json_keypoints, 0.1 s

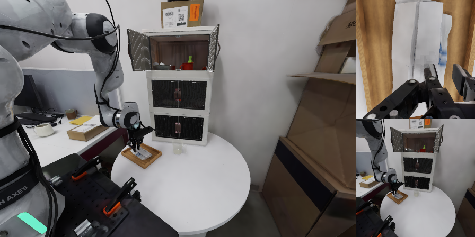R 499 212 66, 1 0 -100, -100 7 -1, 26. Camera 29 -389 602, 80 46 -39, 50 -87 0
{"arm": {"points": [498.1, 211.6, 186.5, 522.0, 210.6, 66.7, 476.4, 213.6, 66.3]}}

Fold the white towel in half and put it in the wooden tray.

{"arm": {"points": [495.4, 209.6, 234.9, 523.6, 207.5, 114.9, 466.6, 211.3, 115.0]}}
